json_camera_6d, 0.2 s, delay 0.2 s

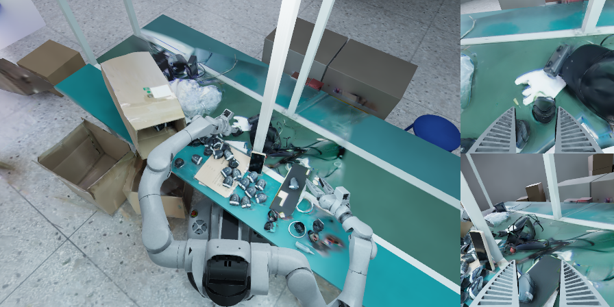R 415 137 1318, -30 -55 78, 94 -5 33, 67. L 8 -158 1555, 32 -9 94, 80 56 -22, 64. Camera 1347, 2 -52 -85
{"right": {"position": [0.415, 0.137, 1.318], "rotation": [0.140, -0.831, -0.539, 0.943, -0.055, 0.329], "gripper": 0.067}, "left": {"position": [0.008, -0.158, 1.555], "rotation": [0.507, -0.825, -0.251, 0.801, 0.558, -0.218], "gripper": 0.064}}

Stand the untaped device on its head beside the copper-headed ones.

{"right": {"position": [0.416, 0.137, 1.318], "rotation": [0.141, -0.830, -0.539, 0.943, -0.054, 0.330], "gripper": 0.069}, "left": {"position": [0.026, -0.149, 1.573], "rotation": [0.424, -0.867, -0.262, 0.850, 0.481, -0.216], "gripper": 0.065}}
